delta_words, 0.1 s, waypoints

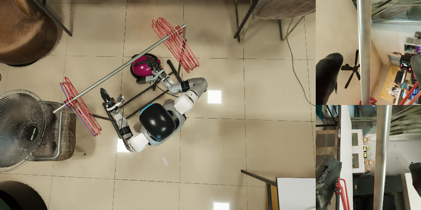R -120 1157 446, -65 -9 76, 8 -100 -5, 79. L -379 1172 276, -44 -50 74, -30 86 40, 79. Camera 2103, -6 98 16, 100 6 0

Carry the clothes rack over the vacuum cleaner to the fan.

R left 10 up 8 away 11 tipaway 0 L left 5 up 17 away 10 tipaway 0
